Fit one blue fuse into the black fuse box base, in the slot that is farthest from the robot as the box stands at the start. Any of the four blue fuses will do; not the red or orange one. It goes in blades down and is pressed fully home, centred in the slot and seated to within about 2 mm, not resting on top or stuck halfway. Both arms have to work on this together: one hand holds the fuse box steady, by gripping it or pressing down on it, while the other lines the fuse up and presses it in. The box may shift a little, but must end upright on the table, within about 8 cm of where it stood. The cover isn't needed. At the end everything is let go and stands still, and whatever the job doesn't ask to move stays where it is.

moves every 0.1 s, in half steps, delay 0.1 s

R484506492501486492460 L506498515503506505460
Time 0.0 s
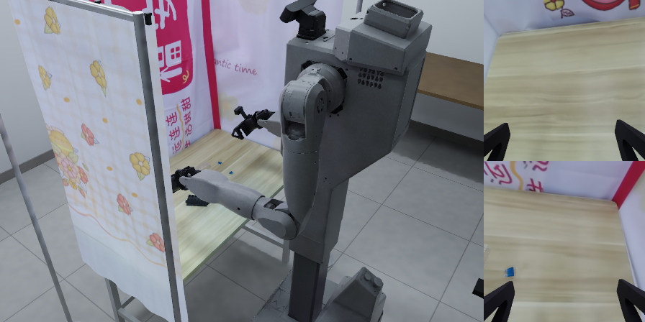C534 R491783736442562553557485581089e609753643 L408786616432562539559514580089e536753537 E500562

R470514485502472482460 L509496533508512511460
R466512490504466478460 L511496536511514512460
R469504507508470477478 L517502537510516510463
R469504505508470477494 L513500532509514513479
R466508497505468477500 L511500534509514513494
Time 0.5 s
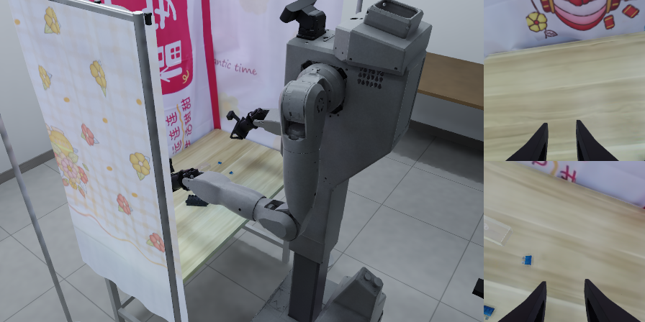C534 R483787730441571539533478592033e611750656 L410785625431552550565513575020e537753535 E500562

R467508499505468479500 L513502535510516510500
R469508507507468478500 L513500535509516513500
R471506511507468478500 L510498535509514513500
R471504511507470478500 L511498536509514513500
R473504514508470480500 L512498538509514513500
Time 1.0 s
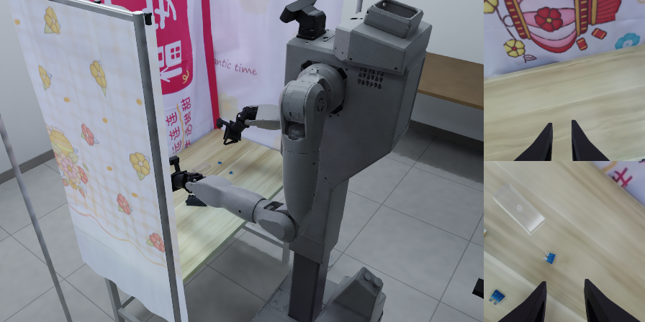C534 R474792723446581521498474596033e606744677 L415785634434539564573513567016e536753534 E500562

R475508513507470478500 L509496537509514513500
R479508515507470478500 L508494539509516513500
R479506519508470480500 L508492539509516513500
R482506523506468481500 L507494537509514513500
R483508522506468481500e453466541 L507494537509514513500
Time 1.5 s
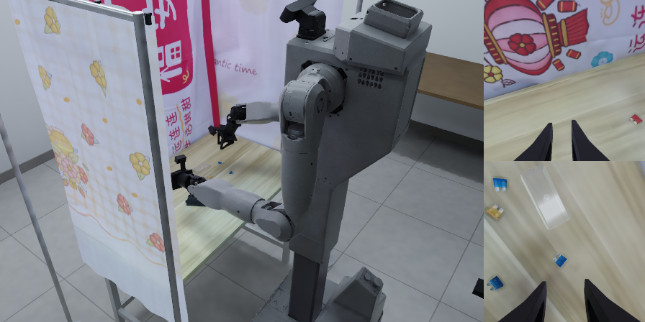C534 R469797720459591509465475590033e597735693 L419784644440526575580515559016e534753534 E500562

R487508524506470481500e450470533 L510496539510516515500
R487512519505470479500 L509494537510516515500
R489516512504468478500 L508496539509514513500
R488512521506470481500 L508494539509514513500
R487510519505470482500 L509492540509514513500
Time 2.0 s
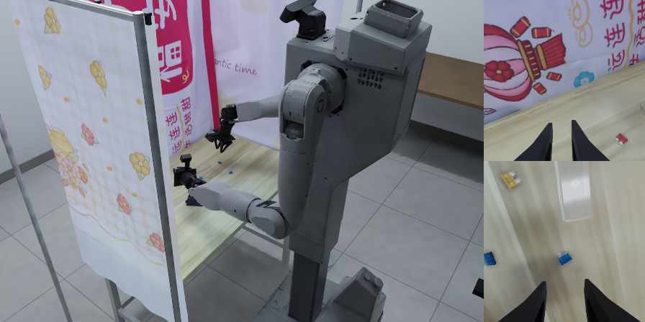C534 R468804721476597502436482575033e585727701 L423784654448512584585518550016e530753537 E500562

R489514515503468480500 L509492540510514515500
R489518512502468479500 L510494542510516515500
R488516511503470480500 L508496539508514511500
R487508509503482490500 L501494526506508508500
R490508507501490494500 L500492517505506507500
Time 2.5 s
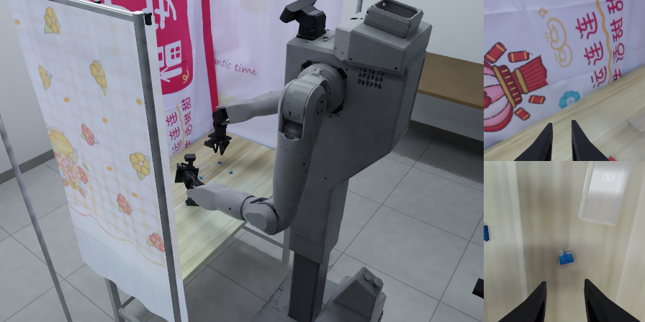C534 R467809722493600500416494555033e572722702 L426783662458500591588524541016e525752541 E500562

R499516508501492494500 L503496515503506505500
R504520509503492493500 L504498517503506505500
R501516504501492494500 L502496516503504505500
R498514501501492494500 L500494514503504505500
R496510505502494496500 L502494513501504504500
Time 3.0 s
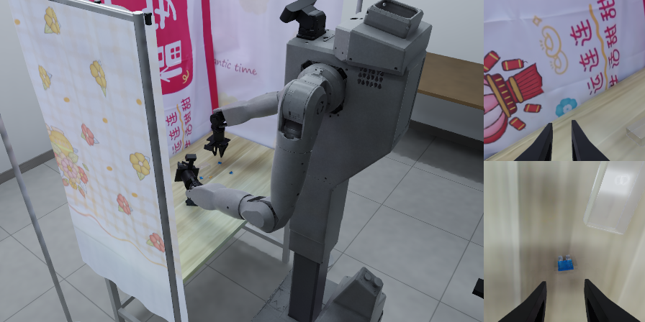C534 R467814723497600500413498548033e567721701 L426783665461495592589525539016e523752543 E500562

R495508506502494496500 L502496513501504504500
R499506506 L502496510
R500502503 L500496507
R502500506 L499496506
R501500504 L499496506
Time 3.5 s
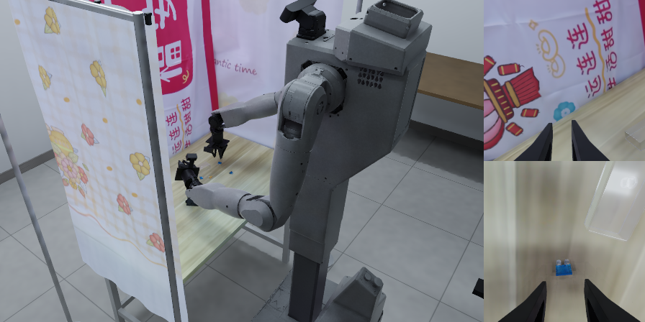C534 R466816723499600500411499546033e564721699 L427783667463494593589526538016e522752545 E500562

R501500504 L500496503
R500498503
hold
hold
hold
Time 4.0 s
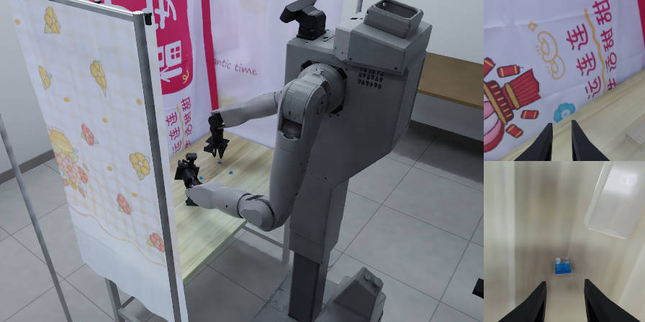C534 R466815723499600500411499546033e564721699 L427782667463494593589527537016e522752545 E500562

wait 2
R503514508500490500500
R504526512500482500500
R503526515502484499500
R501520504500492500500
R496514498
R498514497
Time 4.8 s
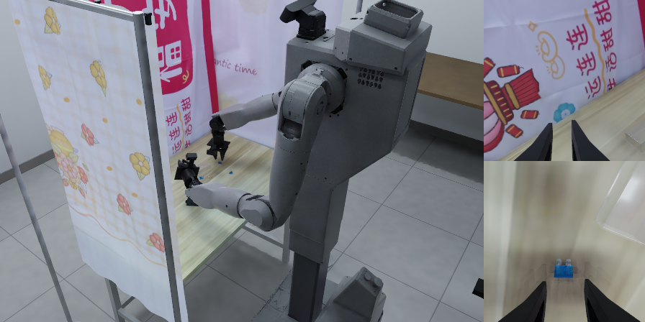C534 R467821725500600500407500536033e562721698 L427782667463494593589527537016e522752545 E500562

R500516497
R503518498
R503518498
R502512496
R500506497
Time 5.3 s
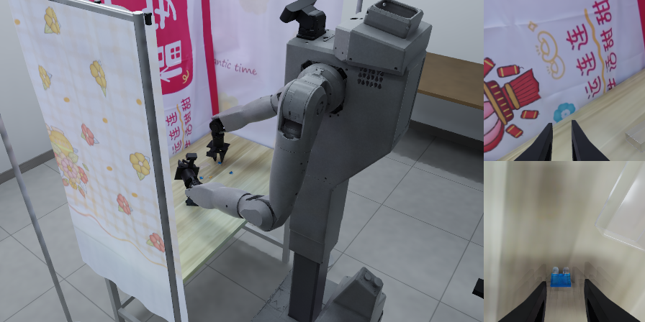C534 R467823725499600500407499536033e560722696 L427782667463494593589527537016e522752545 E500562

hold
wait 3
R503508498500500500493
R502512496500502500493
R503514493
R501510492
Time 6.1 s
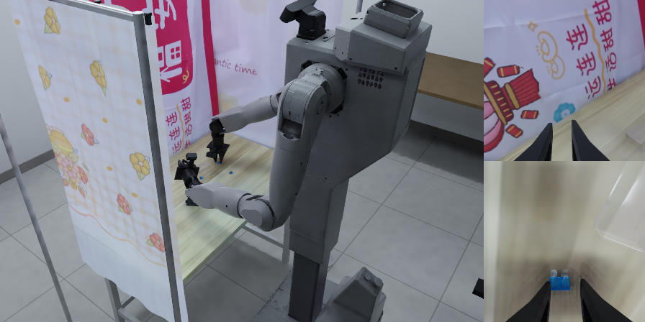C534 R466824725499600501407499536026e559722695 L427782667463494593589527537016e522752545 E500562

R503508493
R503508493
R503508493
R504508495
R503508493
R503508493
R504508495
R504508495
R502500496500500500507
R500492500500500500507
R507500500500500500505
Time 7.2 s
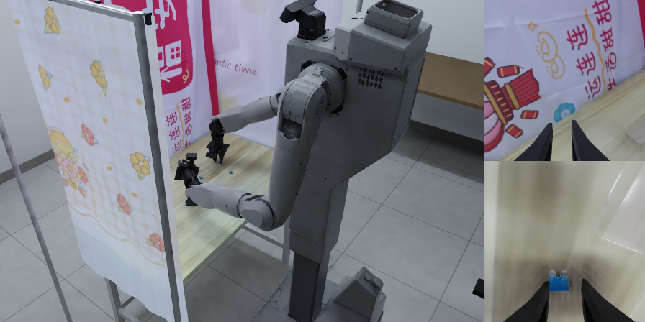C534 R466824725499600501407498536029e559722695 L427782667463494593589527537016e522752545 E500562

R509508499
R514514500499498498500
R513512501
R510516500500498497494
R510518503500500497494
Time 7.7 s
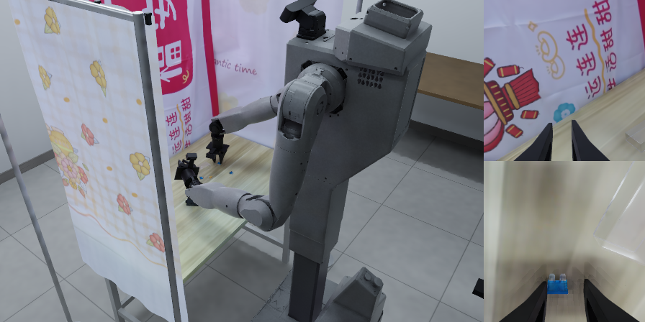C534 R466824724498600500406498535031e559722695 L427782667463494593589527537016e522752545 E500562

R510518503
R510518500
R512518499
R513518501
R513518501
R513518501
R512516499
R513516501
R507504500503500500506
R500492500503500500506
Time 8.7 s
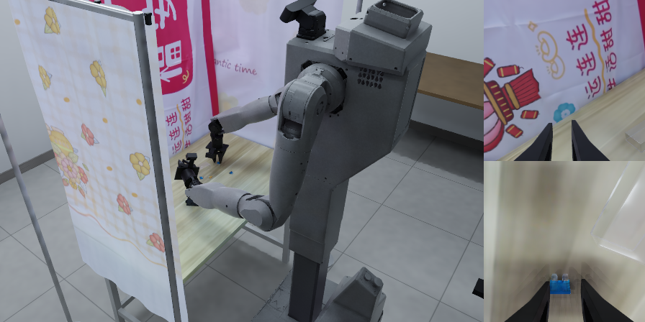C534 R465825725499600500406499535028e558722694 L427782667463494593589527537016e522752545 E500562

R507500495
R512508499502498499500
R514512500502496499500
R510512503500498500494
R503510505500498500494
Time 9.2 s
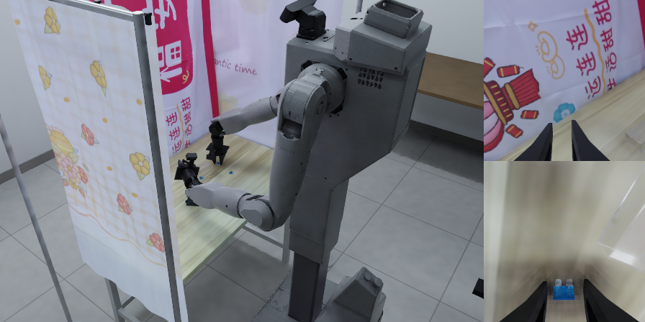C534 R466826723499600502406498533031e559722694 L427782667463494593589527537016e522752545 E500562

R501508504
R500506507
R500506507
R500506507
R501508509
R501506509
R500506507
R500506507
R501506509504502502483
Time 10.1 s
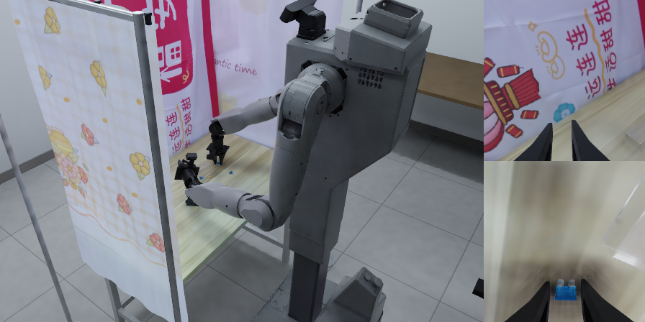C534 R466826723500600500405500532027e559722694 L427782667463494593589527537016e522752545 E500562

R500506507504500502483
R496506508503500505491
R495506511503500505493
R495506511503500505493
R497506510503500505493
R495506511503502505490
R495506511503502505490
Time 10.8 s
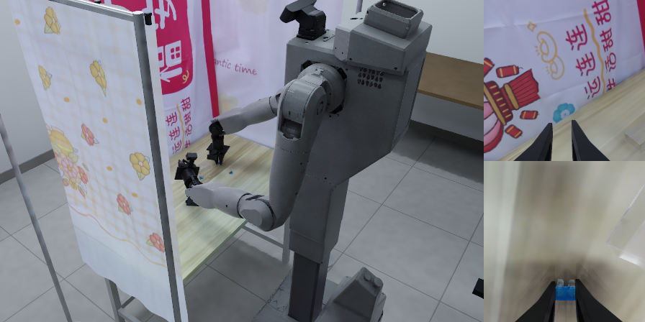C534 R467826723501600500405501532017e559722694 L427782667463494593589527537016e522752545 E500562

R495506511503500505490
R497506510503500505490
R495506511505500504490
R498506511505500504490
R497506510503500505490
R497506510503500505490
R493478505499506508490 L502502506
R490448500495512511490 L505502514
R500446500493510507490 L505500514
R499462508487516509490 L507498517
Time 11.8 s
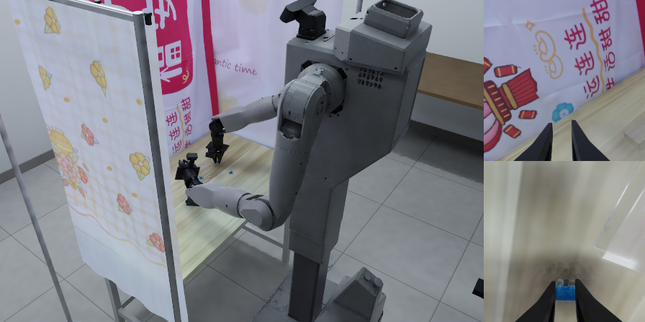C534 R465821720496600497407498535017e562723696 L428783668464494593589527536016e522752546 E500562

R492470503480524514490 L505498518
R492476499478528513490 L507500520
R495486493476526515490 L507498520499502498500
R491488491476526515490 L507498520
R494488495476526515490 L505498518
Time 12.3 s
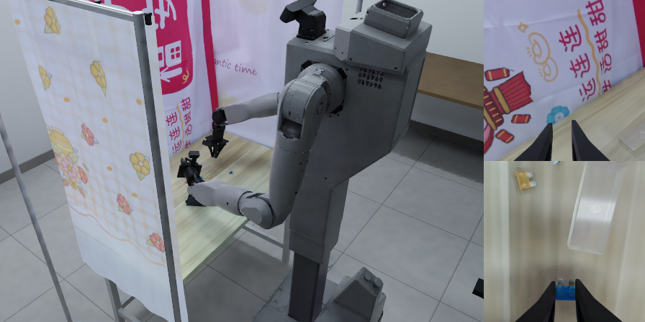C534 R461813720481596481417495555017e568723698 L429783672464494593589527536016e522752548 E500562

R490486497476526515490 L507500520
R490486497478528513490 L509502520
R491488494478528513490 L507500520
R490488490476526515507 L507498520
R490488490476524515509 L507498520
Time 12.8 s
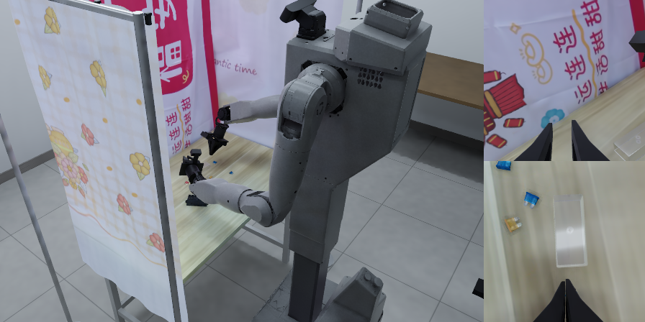C534 R457808719462587468433498575003e572727696 L431783676465495593590527535016e523752550 E500562

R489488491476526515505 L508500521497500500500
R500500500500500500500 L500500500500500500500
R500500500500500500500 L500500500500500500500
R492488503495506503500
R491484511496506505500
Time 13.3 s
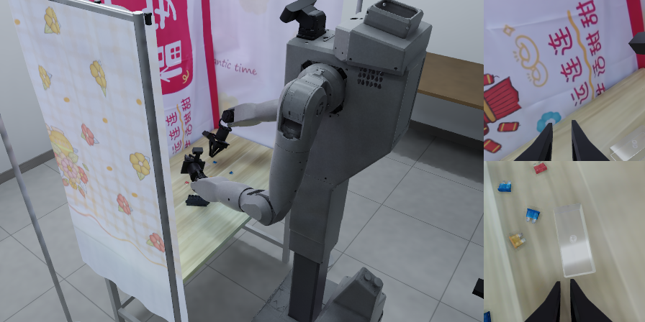C534 R456808717453581464442503581009e575730694 L433783679465495594590528535016e523752552 E500562

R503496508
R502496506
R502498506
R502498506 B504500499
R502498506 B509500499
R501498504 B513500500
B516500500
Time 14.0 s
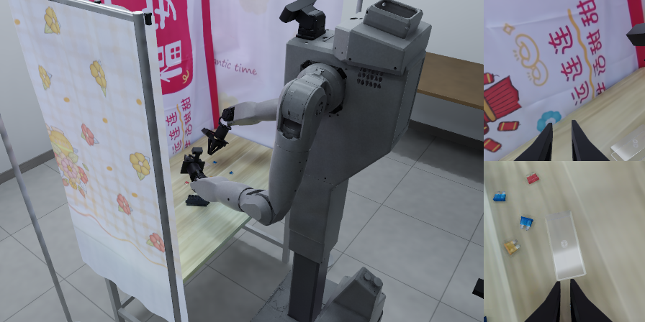C534 R455807719451580464443502582009e574730694 L432783679465495594590527535016e522752552 E500562

B517500500
B517500500
B517500500
B517500500
B513500500
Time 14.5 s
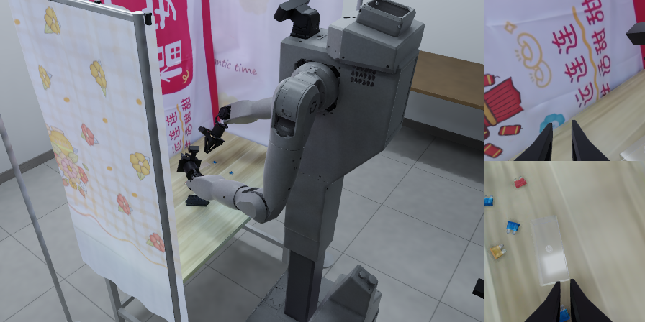C534 R451807722451580464443502582009e570730697 L428783682465495594590527535016e518752555 E500562

B508500500
hold
hold
hold
hold
R507508500509494491524
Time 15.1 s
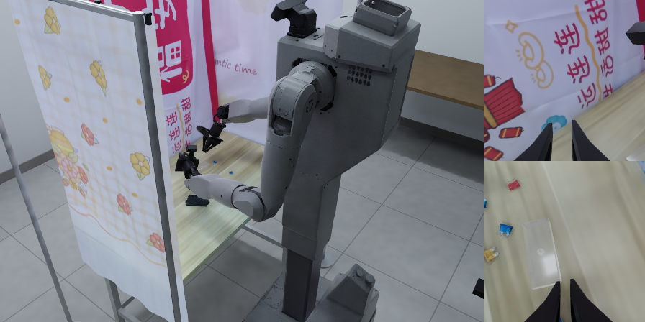C534 R449807724451580464443502582009e568730699 L426783684465495594590527535016e516752557 E500562

R514514502519486482524
R513512508522484479513
R506502515523484484500
R507502517523484484500
R513506515523486481500
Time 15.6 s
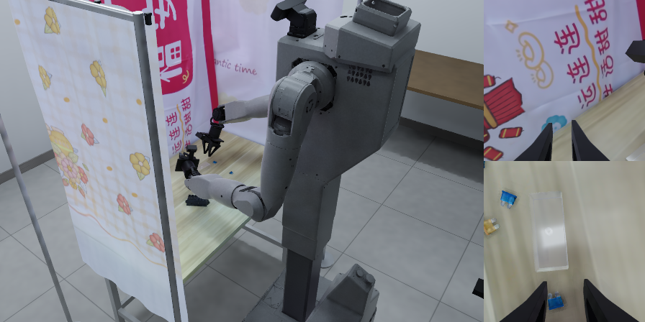C534 R452811723469591473433499574031e565727701 L426783684465495594590527535016e516752557 E500562

R513510511522486479500
R510508510521484481500
R499498508513492491500
R497498507511494492500
R505506504514490488500
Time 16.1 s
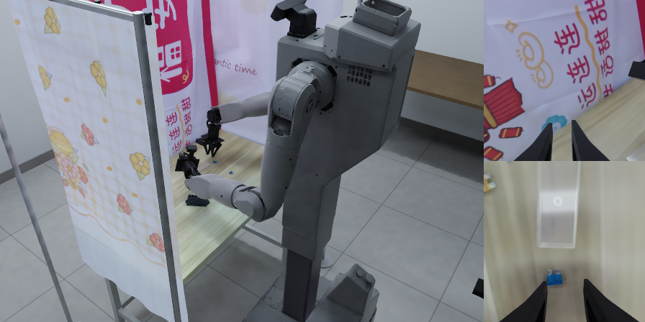C534 R456814726486598487424498565031e561724703 L426783684465495594590527535016e516752557 E500562

R506508501514490488500
R501504502514490488500
R503504505515490487500
R501504504515490490500
R496500501507496495500
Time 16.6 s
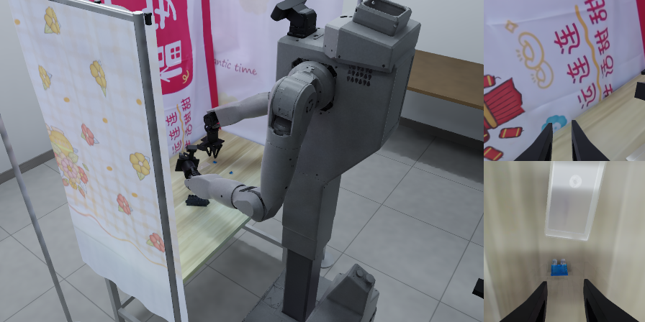C534 R459817726498600499418499557031e558723703 L426783684465495594590527535016e516752557 E500562

R497498500
hold
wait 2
R501512502
R505520504500498500500
R507522503
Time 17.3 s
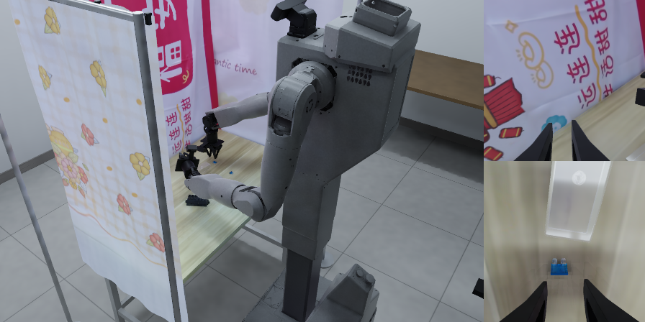C534 R459818727500600501417500556031e556722702 L426783684465495594590527535016e516752557 E500562

R502518496
R500518493
R501518492
R501516492
R504518492
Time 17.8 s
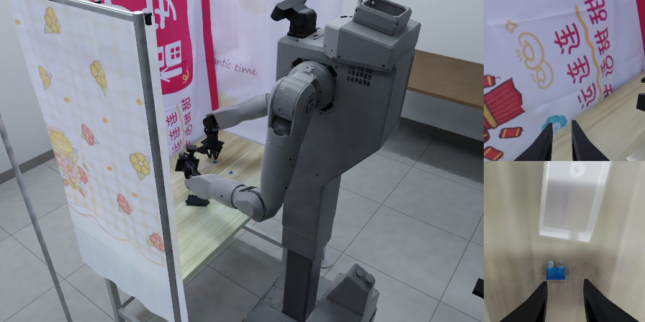C534 R459821728499600501417499555031e555723701 L426783684465495594590527535016e516752557 E500562

R503518493
R503512493
R500506493
R499504496
R499502496
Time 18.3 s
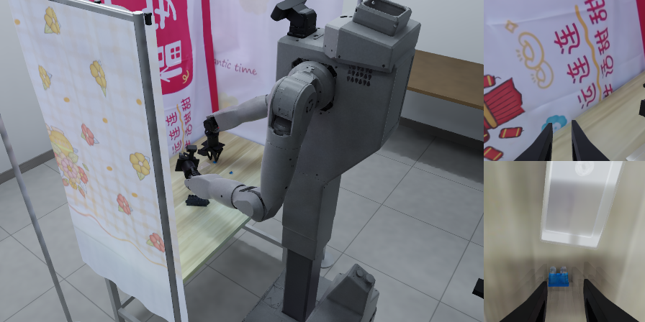C534 R460823727500600501417499555031e555723699 L426783684465495594590527535016e516752557 E500562

R498502494
R499502496
R500502497
R500502497
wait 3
R503504493
R505506489
R505506487500498500500
R504510495
R501512502
R501508504
hold
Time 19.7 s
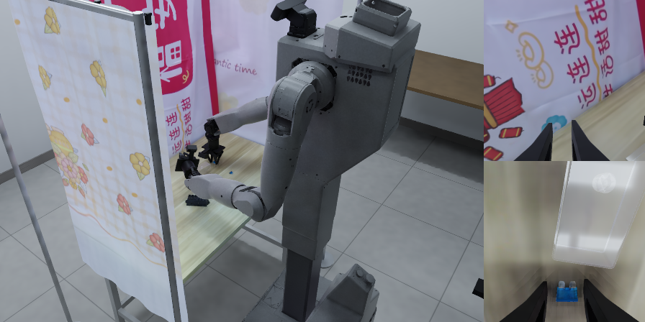C534 R460826725499600501416499554031e555724698 L426783684465495594590527535016e516752557 E500562

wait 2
R500498500
R500496500
R502498503
R505498504
R503500505
R505504507
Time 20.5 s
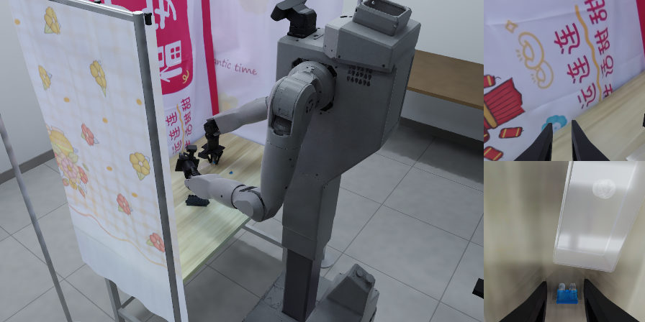C534 R460826724499600500416499554032e555725698 L426783684465495594590527535016e516752557 E500562

R503504505
R503502505
R505502507
R505502507
R505502507
R505500507
R503502505
R503502505
R506500508
R509500513
R507500510
R507500510
R506500508
R506500508
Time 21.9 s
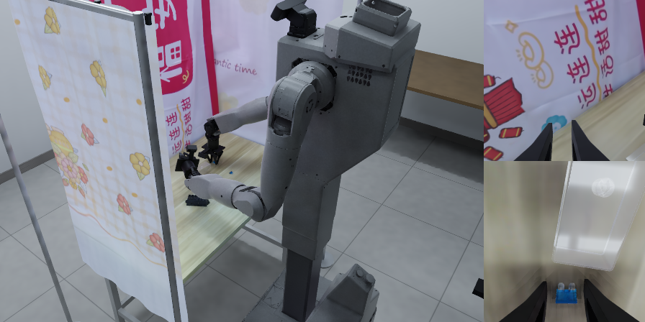C534 R460826725499600500416499554032e555724698 L426783684465495594590527535016e516752557 E500562

R505500507
hold
hold
hold
R500500500500500500478
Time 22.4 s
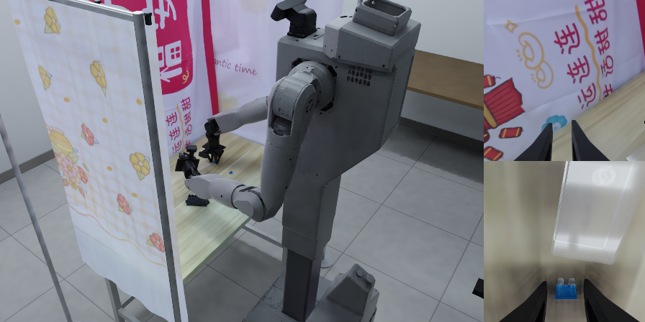C534 R461826726499600500416499554032e555724699 L426783684465495594590527535016e516752557 E500562

R500500500500500500478
R497500502501500502488
R494500502502500503493
R494500502502500503493
R494500502502500503493
